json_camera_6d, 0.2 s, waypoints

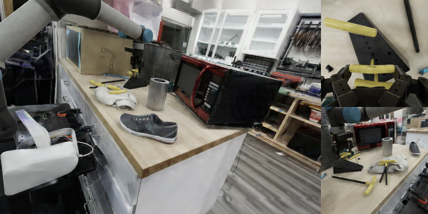R -178 -263 1136, -14 91 39, -65 -38 66, 76. Camera 325, 19 -91 -37
{"arm": {"position": [-0.178, -0.263, 1.136], "rotation": [-0.751, 0.163, -0.640, -0.646, -0.381, 0.661], "gripper": 0.076}}

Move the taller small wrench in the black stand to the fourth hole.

{"arm": {"position": [-0.178, -0.260, 1.137], "rotation": [-0.750, 0.162, -0.641, -0.647, -0.381, 0.661], "gripper": 0.036}}
